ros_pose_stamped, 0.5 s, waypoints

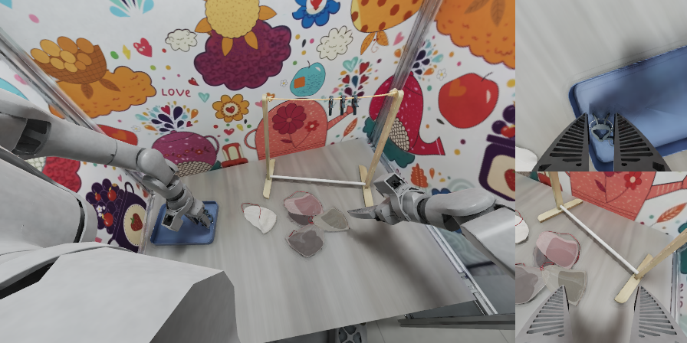R 441 -151 142, 47 31 -83, 70 -70 14, 119. L 303 446 47, -1 0 -100, 13 99 0, 44. Base. Head 15 54. Camera 52 41 819, 55 24 -80, 22 -97 -14
right_pose: {position: {x: 0.4414, y: -0.1515, z: 0.1421}, orientation: {x: -0.874, y: -0.387, z: -0.291, w: 0.048}}
right_gripper: {position: 0.1188}
left_pose: {position: {x: 0.3031, y: 0.4458, z: 0.0468}, orientation: {x: -0.063, y: -0.998, z: 0.002, w: 0.003}}
left_gripper: {position: 0.0443}
base: {forward: 0.0000, left: 0.0000, turn_left: 0.000}
head: {pan: 0.258, tilt: 0.949}

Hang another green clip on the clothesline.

right_pose: {position: {x: 0.4415, y: -0.1517, z: 0.1421}, orientation: {x: -0.874, y: -0.386, z: -0.291, w: 0.048}}
left_pose: {position: {x: 0.3003, y: 0.4498, z: 0.0203}, orientation: {x: -0.063, y: -0.998, z: -0.003, w: 0.005}}
left_gripper: {position: 0.0459}
